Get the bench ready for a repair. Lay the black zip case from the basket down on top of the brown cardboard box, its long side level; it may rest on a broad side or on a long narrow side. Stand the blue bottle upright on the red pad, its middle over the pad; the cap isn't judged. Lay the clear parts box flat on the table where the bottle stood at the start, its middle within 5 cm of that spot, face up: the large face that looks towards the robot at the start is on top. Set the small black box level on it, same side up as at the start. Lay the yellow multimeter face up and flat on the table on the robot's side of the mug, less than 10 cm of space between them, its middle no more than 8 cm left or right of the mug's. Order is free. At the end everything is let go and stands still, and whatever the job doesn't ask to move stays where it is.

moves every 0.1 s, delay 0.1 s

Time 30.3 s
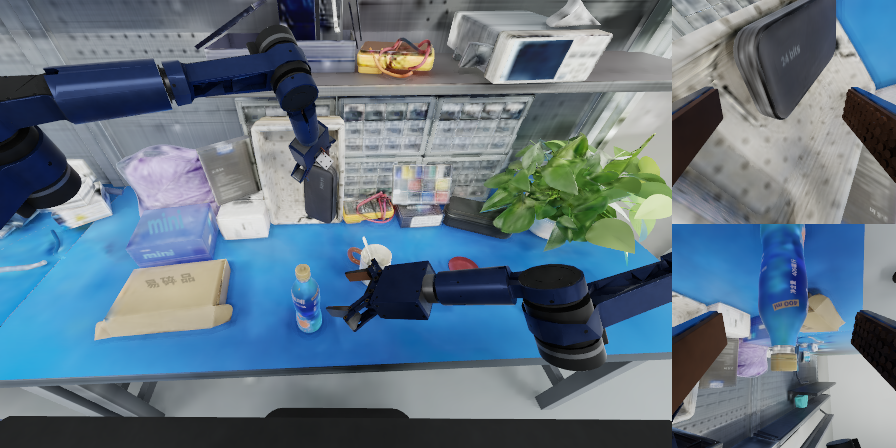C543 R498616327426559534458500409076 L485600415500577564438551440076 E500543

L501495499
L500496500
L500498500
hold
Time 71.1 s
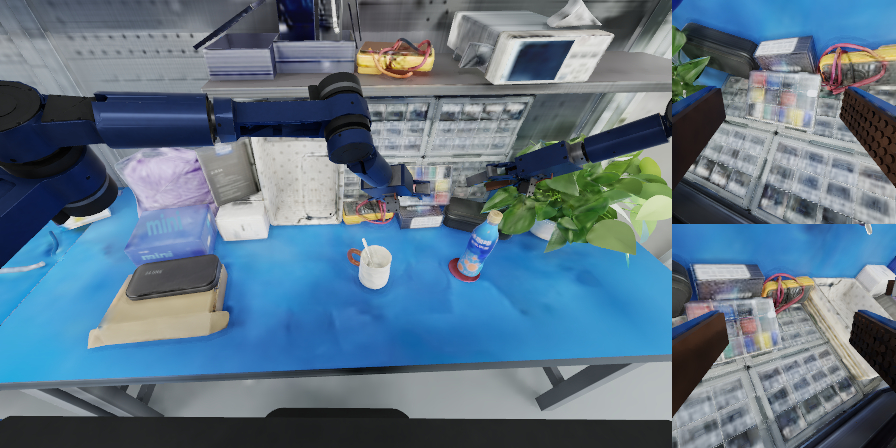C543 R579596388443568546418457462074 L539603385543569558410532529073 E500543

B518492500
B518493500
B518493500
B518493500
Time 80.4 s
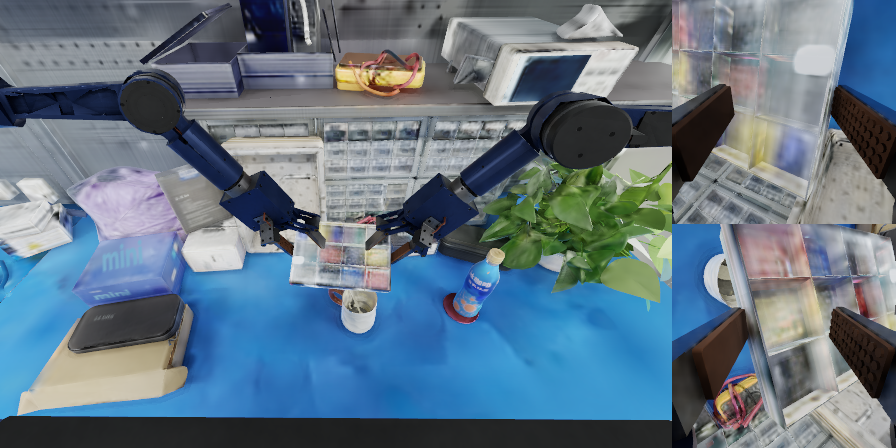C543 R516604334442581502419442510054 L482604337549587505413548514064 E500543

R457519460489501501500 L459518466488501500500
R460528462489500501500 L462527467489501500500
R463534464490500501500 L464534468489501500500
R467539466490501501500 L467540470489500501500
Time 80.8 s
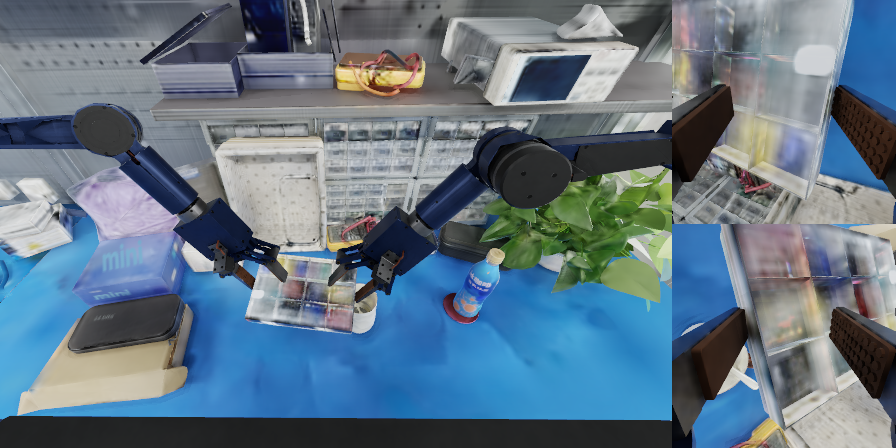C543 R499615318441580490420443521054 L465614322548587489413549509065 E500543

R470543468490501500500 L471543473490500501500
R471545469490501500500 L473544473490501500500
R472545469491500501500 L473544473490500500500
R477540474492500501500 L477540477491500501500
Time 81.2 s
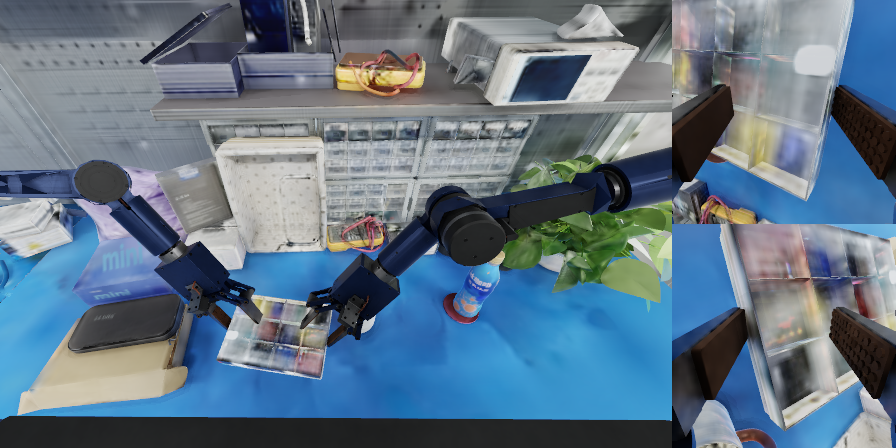C543 R486633306440577481421446530054 L453633311547585477413549503065 E500543

R481535478493501500500 L482534481493500501500
R488533487496501500500 L489533488496500500500
R494532493 L495532494
R498526497 L499526497
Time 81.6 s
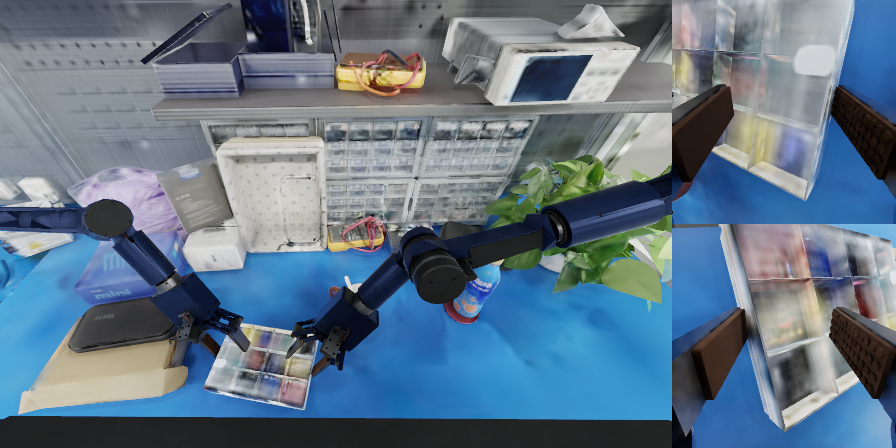C543 R481647301439576477422448534054 L448647306547584471413549501065 E500543

R499520498 L501519498
R500513499 L501513499
R500509499 L501510499
R499505500 L501505499
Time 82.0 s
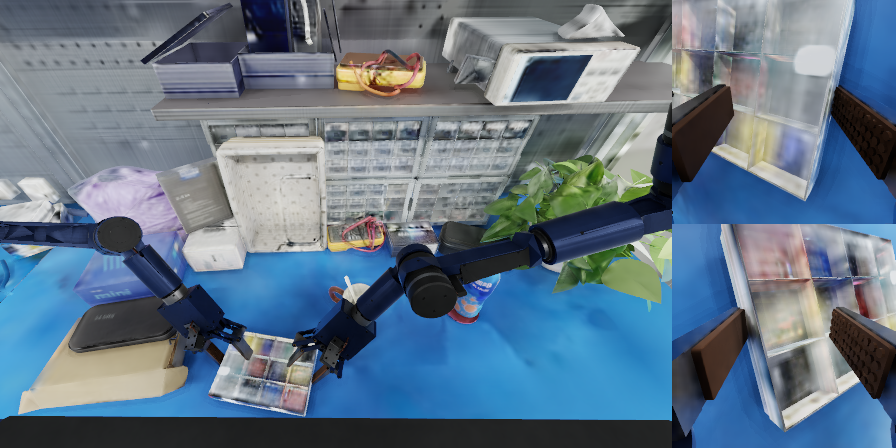C543 R481654301439576477422448535054 L448653306547584471413549501065 E500543

hold
hold
hold
R500499500500500500514 L501500500499500500514
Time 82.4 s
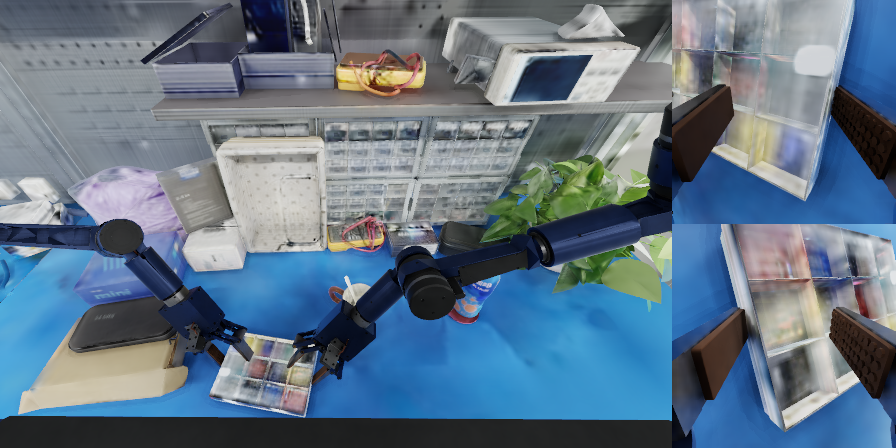C543 R481654301439576477422448535054 L448654306546584471413549501065 E500543

R500499500500500500512 L501500500499500500511
R499500501500500501508 L501500500500500500508
hold
hold
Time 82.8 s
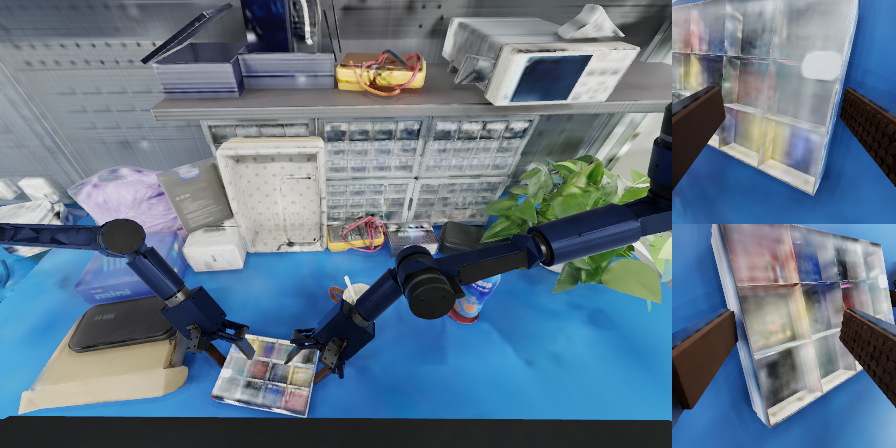C543 R480653301438575477422447534065 L449653305547583470413549500073 E500543

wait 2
R501494500 L499496500
R502489499 L498492500
R505477503501498499500 L498482502
R509467506503496498500 L498474504
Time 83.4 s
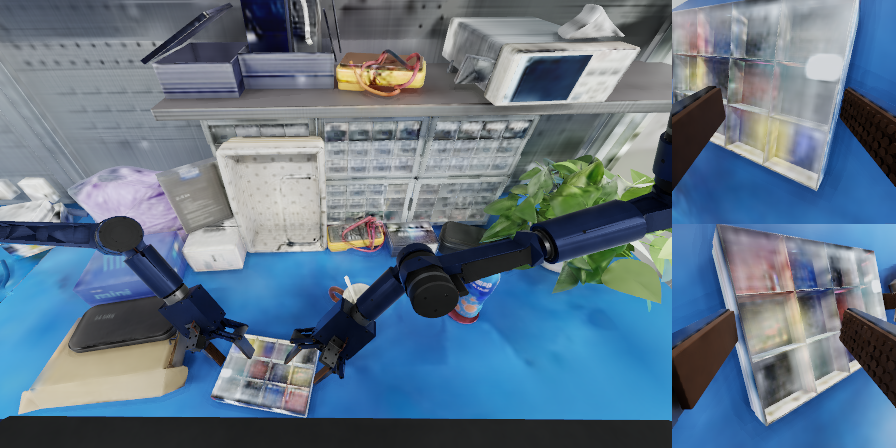C543 R482646301440576476421448532065 L448648306547583470413549500073 E500543

R515463516508491496500 L501472511503499499500
R520465523511485495500 L504473517504498498500
R525465533515480493500 L510477526505497498500
R530465540518476490500 L515480534506497498500
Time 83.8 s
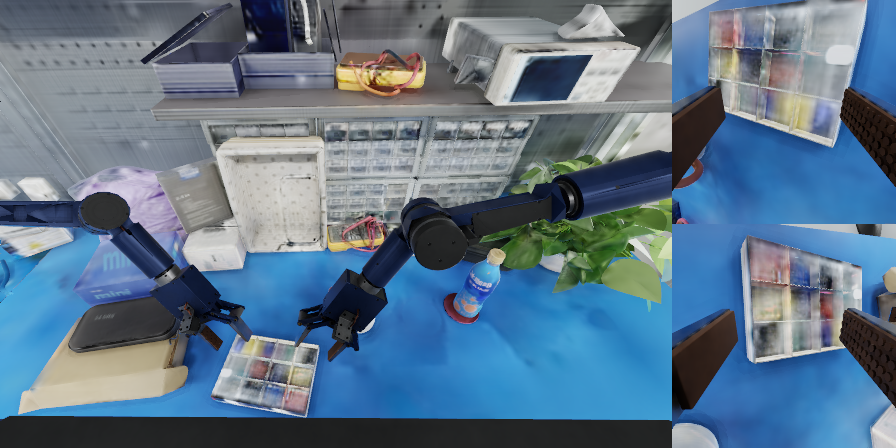C543 R491634308452584476413452506065 L450638312549583475414551500073 E500543

R532464544519474489500 L520479542508497497500
R534464546520472489500 L525478547509496496500
R536470550521471489500 L531480548509495496500
R537476553521471489500 L535482547509495497500
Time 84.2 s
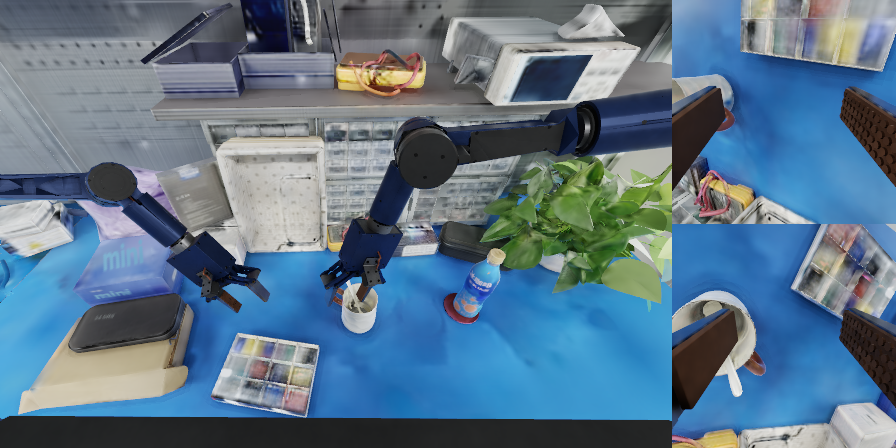C543 R509619331479597491417477450065 L463629334555583491417556501073 E500543

R539486556520473489490 L541487542509497498500
R539495558519474490490 L547492539509497499500
R539506558518475490480 L552498532508497501500
R539514557516478491487 L555502526508498502500
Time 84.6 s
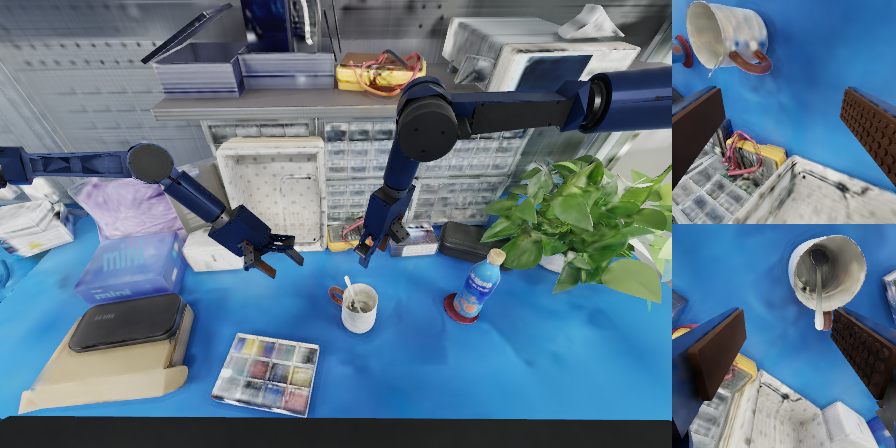C543 R523617353492599512439505421051 L480626348556583503417556502073 E500543

R538521555515479492481 L558505521507498502500
R538524556514480492489 L559506519506498502500
R539525555514481491481 L559507519507498502500
R539526555514481492488 L559507519507498503500
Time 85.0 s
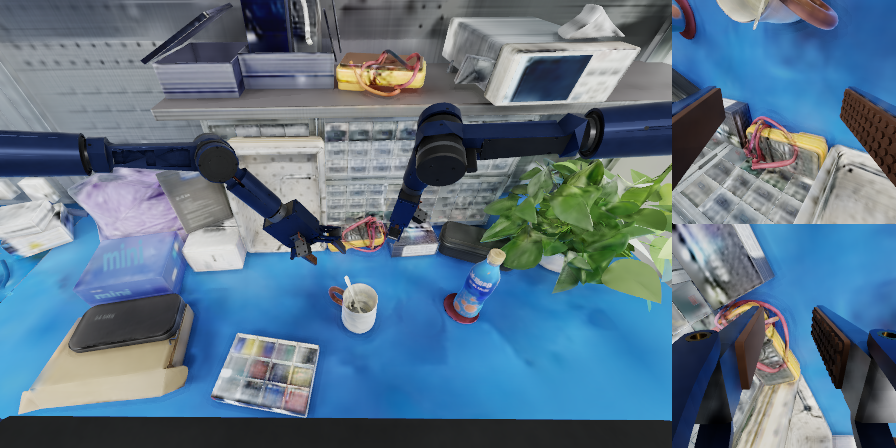C543 R540626378498594533469531410027 L504629358553584514415553504073 E500543

R537525552513481492483 L554506517506499503500
R537524550512482492490 L550506515505499502500
R530521541510486494491 L539505512504499501500
R525517533508489495500 L531504508503499501500
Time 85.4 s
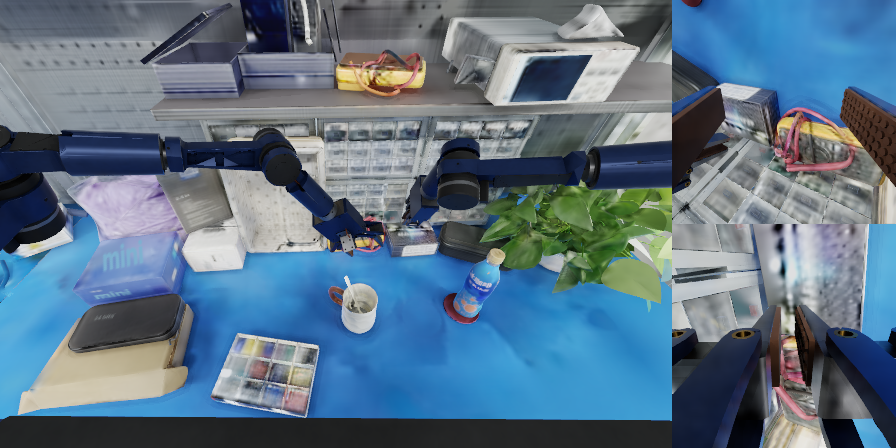C543 R554635399497587550498550413006 L524631365550584522414550506073 E500543

R516511521505492496494 L520503506
R511507513503496498500 L513502503502499501500
R505503506 L506501502
R502501501 L502500499
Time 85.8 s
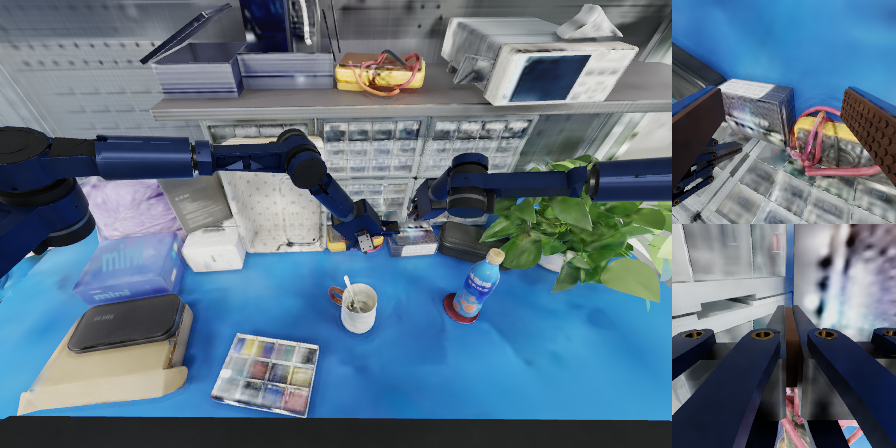C543 R558638406495584554507554416000 L530632367549584525413549506073 E500543

hold
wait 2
R499504504
R498507508
R499513515
